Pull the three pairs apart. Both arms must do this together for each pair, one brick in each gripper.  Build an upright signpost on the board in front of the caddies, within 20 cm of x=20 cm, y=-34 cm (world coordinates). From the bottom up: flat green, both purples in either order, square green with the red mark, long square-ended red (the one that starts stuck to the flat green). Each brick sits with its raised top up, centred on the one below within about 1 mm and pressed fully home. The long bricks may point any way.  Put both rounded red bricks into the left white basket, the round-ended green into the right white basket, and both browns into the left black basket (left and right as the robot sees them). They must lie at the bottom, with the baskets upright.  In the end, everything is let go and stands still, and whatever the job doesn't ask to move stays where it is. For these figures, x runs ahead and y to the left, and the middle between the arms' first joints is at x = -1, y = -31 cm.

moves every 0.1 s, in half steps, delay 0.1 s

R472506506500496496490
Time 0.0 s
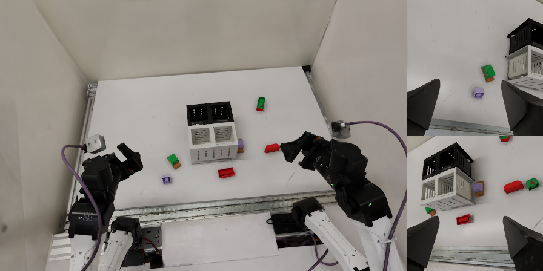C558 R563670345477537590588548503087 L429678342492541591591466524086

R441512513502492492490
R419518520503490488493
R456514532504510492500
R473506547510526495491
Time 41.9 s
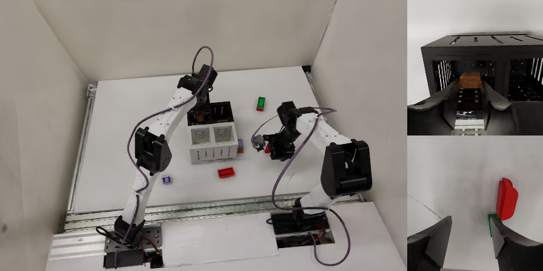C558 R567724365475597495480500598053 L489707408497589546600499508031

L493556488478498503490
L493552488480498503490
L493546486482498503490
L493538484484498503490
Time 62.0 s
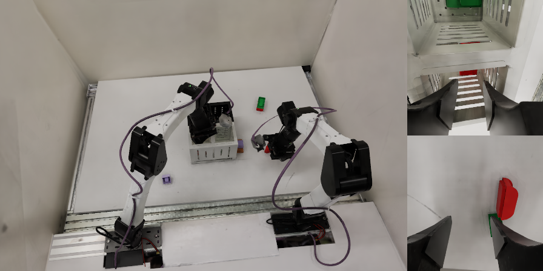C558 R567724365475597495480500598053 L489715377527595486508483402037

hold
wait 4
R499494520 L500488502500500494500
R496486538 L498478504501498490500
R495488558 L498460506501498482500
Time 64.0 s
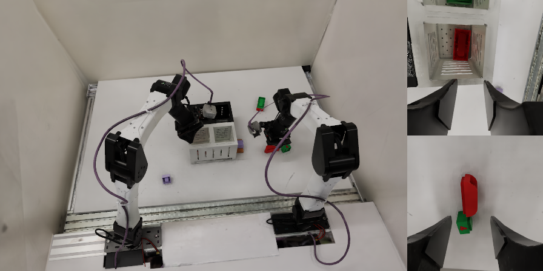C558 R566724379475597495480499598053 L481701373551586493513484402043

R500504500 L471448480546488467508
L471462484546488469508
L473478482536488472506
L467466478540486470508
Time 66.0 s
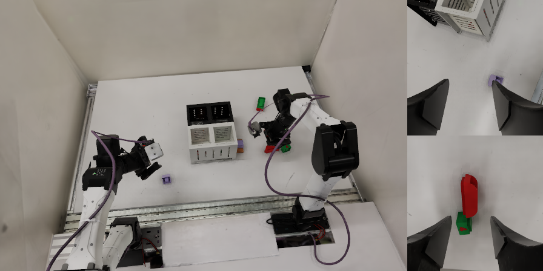C558 R566724379475597495479500598053 L452692348568551553544529415062

L506484502512508495500
L510488503510508497500
L510488503508508496500
L508488504508506496500
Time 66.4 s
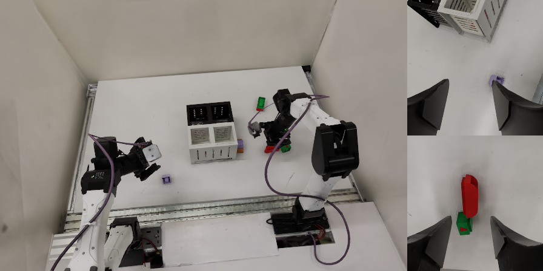C558 R566725379475597495479500598053 L452691348568549554545531416062

L508488504508506496500
L506488504508506498500
L504492504506504498500
L502494502
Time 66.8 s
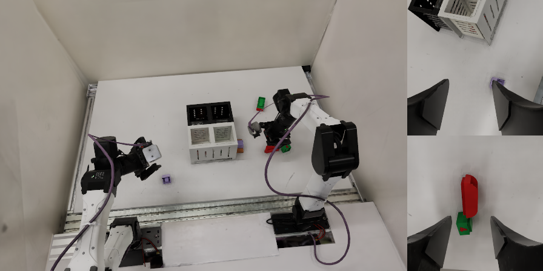C558 R566725379475597495479500598053 L453690348570547554543532416062

hold
hold
hold
hold
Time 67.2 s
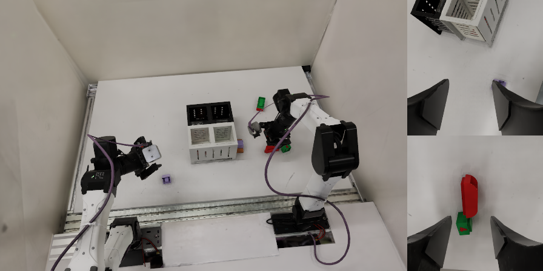C558 R566725379475597495479500598053 L453690349571546554542533416062

hold
R500508500
R500516498500502500500
R500524498
R500526500
R500526502
R500526504
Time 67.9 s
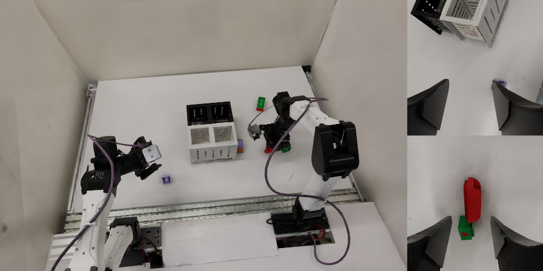C558 R566728378475597494479501598053 L453690349571546554542533416062

R500528504
R500526506
R500522506
R500520506
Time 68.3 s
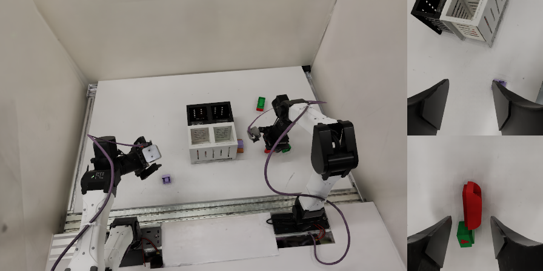C558 R566731378475597495479500598053 L453690349571546554542533416062

R500520504
R500520502
R500516502
R500510504
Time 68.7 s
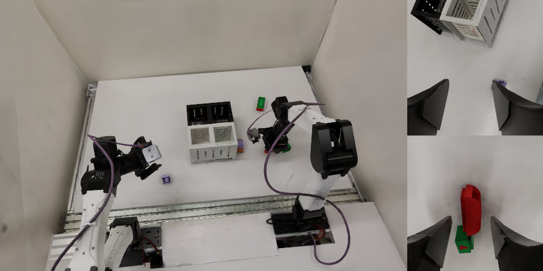C558 R566734378475597495479500598053 L453690349571546554542533416062

R500504504
R500504502
hold
hold
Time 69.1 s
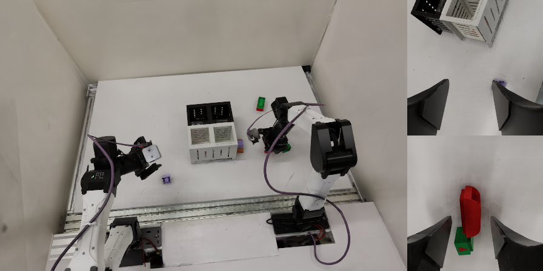C558 R566735378475597495479499598053 L453690349571546554542533416062

hold
hold
hold
hold
R500498500498502498460
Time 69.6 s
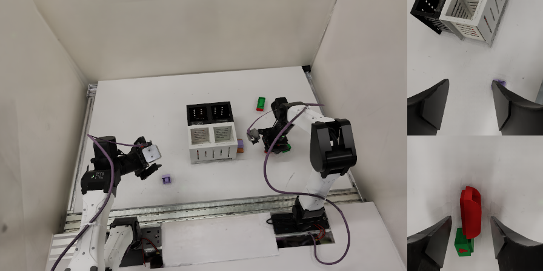C558 R566735378475597495479500598053 L453690348571546554542533416062

R500498500498502498460
R500498502500502500469
R500498502500500500490
R500498502500500500490
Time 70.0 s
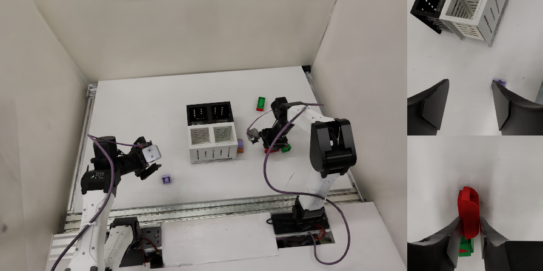C558 R566735378475597495481500598023 L453690348571546554543533416062

R500498502500500500490
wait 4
R498474502
R496448502
R478420501504500500490
R460402496
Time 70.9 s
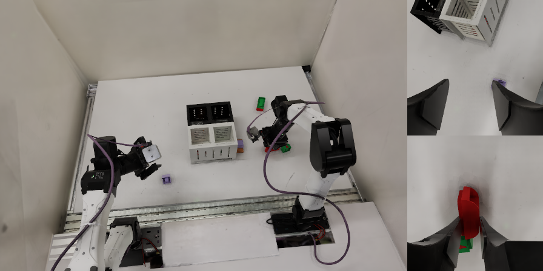C558 R566732380475597495481501598023 L453690348571546554543533416062

R435382488508502500490
R413364483510502501490
R407354481512506501490
R409354479512508501490
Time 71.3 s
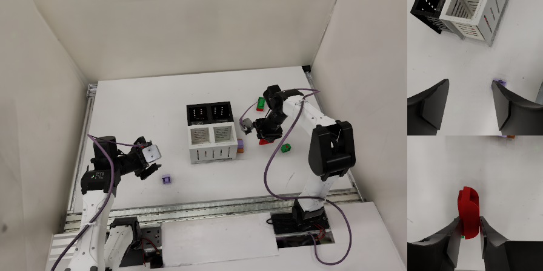C558 R555718381474597498480497598023 L453690348571546554543533416062

R413362477510512501490
R413368475508512498490
R415404475508512496490
R419446477506512494490
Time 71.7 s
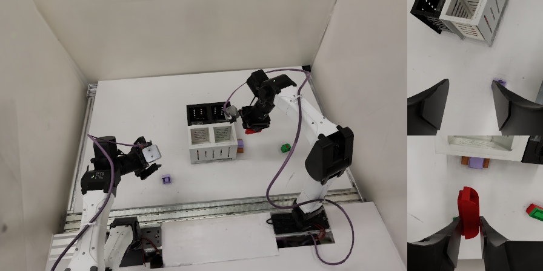C558 R539696380471595505481489598023 L453690348571546554543533416062

R425486480502514492490
R449500489500514492490
R442496501508512496490
R434490504512512499490
